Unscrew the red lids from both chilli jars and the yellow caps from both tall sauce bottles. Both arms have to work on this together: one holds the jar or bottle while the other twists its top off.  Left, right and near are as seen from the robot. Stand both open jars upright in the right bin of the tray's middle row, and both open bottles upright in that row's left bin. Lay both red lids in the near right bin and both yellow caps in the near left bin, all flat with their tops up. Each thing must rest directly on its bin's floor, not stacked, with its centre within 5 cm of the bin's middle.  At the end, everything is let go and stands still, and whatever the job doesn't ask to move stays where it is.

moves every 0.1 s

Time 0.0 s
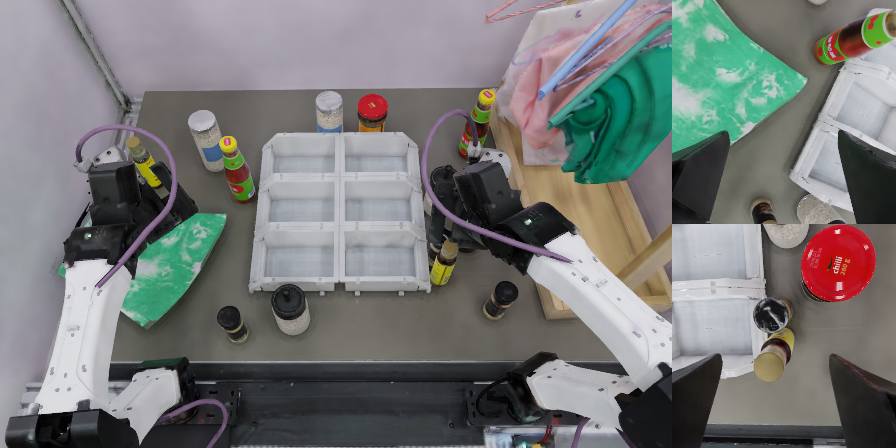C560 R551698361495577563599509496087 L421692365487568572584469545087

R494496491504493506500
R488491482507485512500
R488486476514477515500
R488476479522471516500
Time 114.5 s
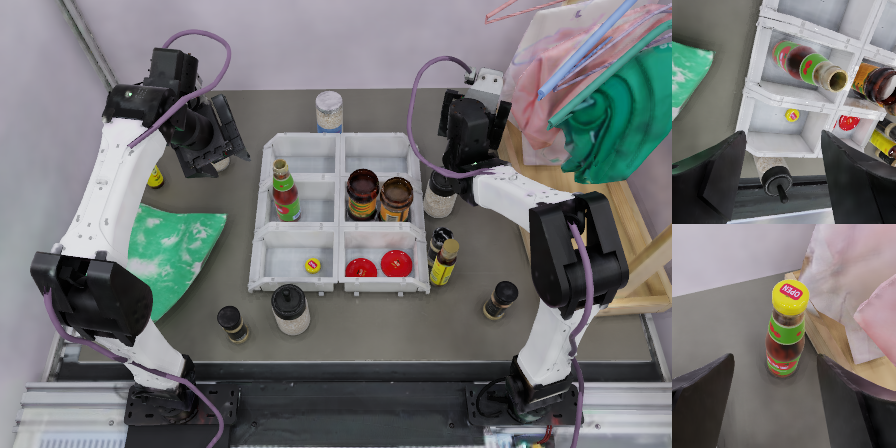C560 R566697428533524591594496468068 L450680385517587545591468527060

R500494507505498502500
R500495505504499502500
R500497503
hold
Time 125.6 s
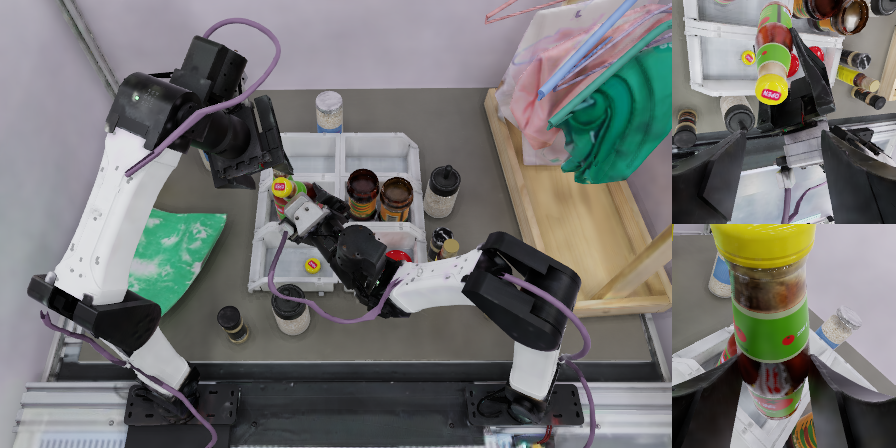C560 R480693377442496581573453550051 L472658363529586542592463511060

R500495500 L501509503498501502500
R500496500 L501509503
R501497500 L501507503
R501498501 L501505503
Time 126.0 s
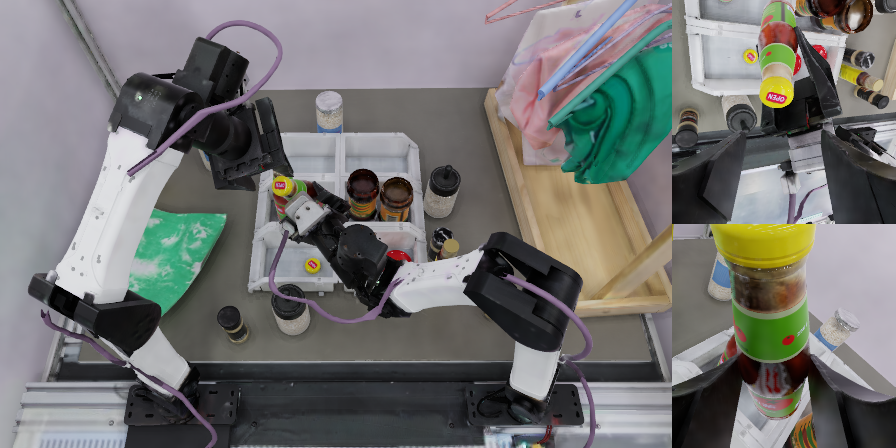C560 R480691377442495581573453550051 L472659363529587541593464511060

R500500501 L501504503
R500502501 L501504502
R500503501 L500502501
R500503501
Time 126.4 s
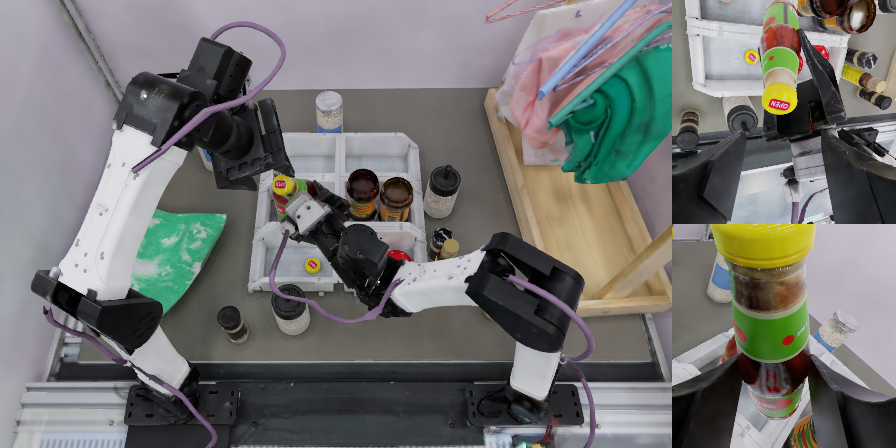C560 R480691377442495581573454550051 L472660363528587540593465511060

R500503501
R500503501
R500503501
R500503501
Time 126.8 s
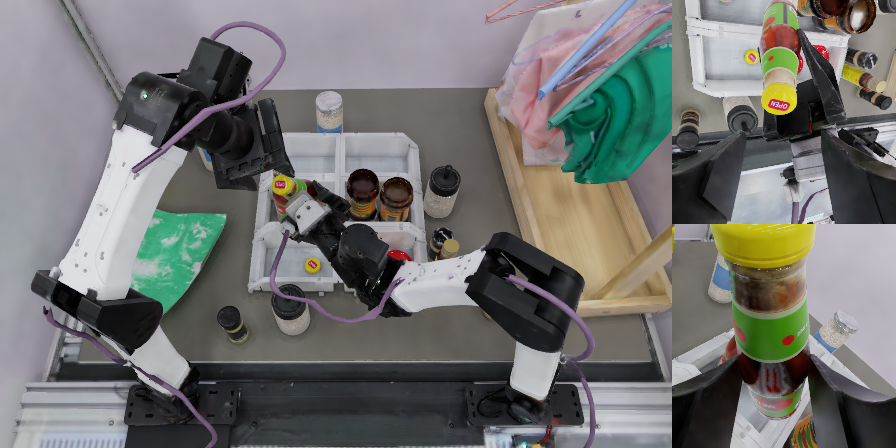C560 R480691377441495581573454550051 L472661363528587540593465511060

R500503500
R500502500
hold
hold
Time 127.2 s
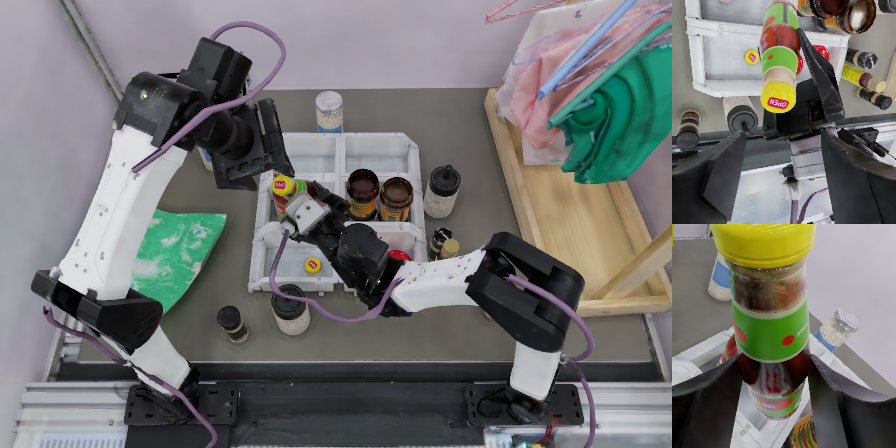C560 R480691377441496581573453550051 L472661363528587540593465511060

hold
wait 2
L503507507505506502500
L506514514510513505500
L507523516509514506500
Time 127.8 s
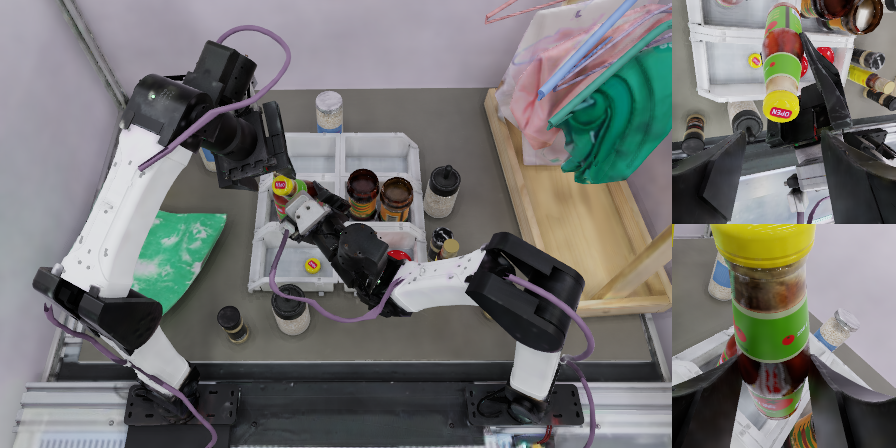C560 R480691377441496581573453550051 L473665365527588539595468506060

L509522513508513504500
L507515507506508501500
L505511502503504500500
L503503499503502499500
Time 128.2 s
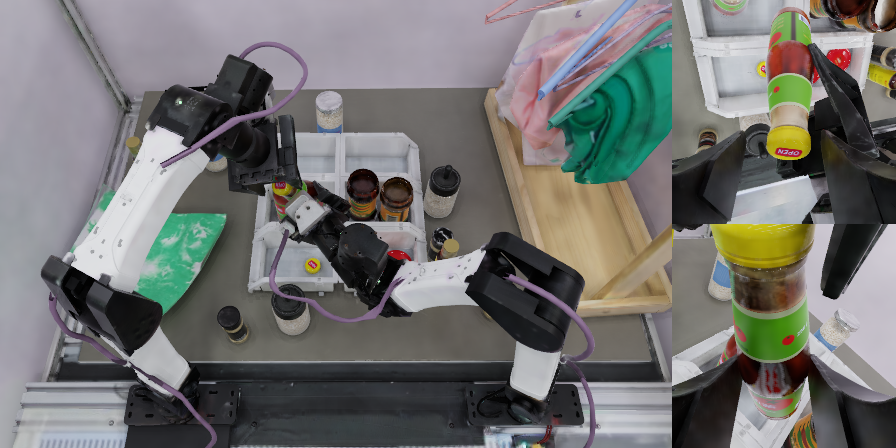C560 R480691377441496581573453550051 L474673368526589537596472499060

L502496498504501498500
L501493498504501498500
L501492497504501498500
L501492497503501499500
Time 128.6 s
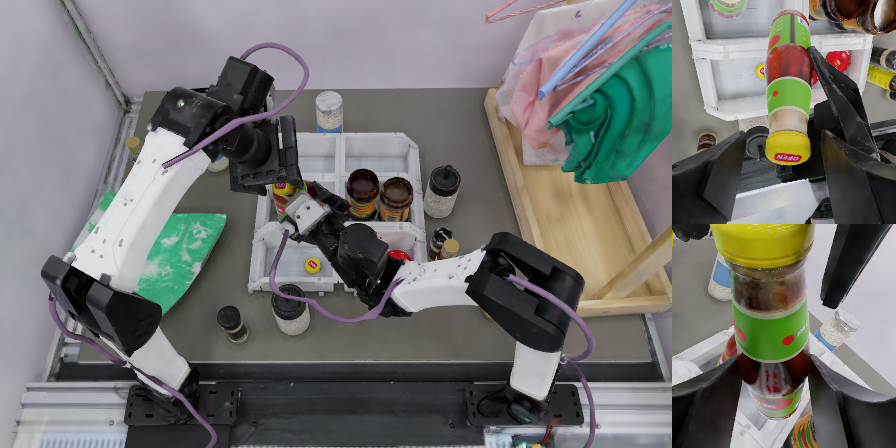C560 R480691377441496581573453550051 L475674368527589538596472498060

L500493496503501499500
L500493496503501499460
L500495497502501499460
L500498499501500499460
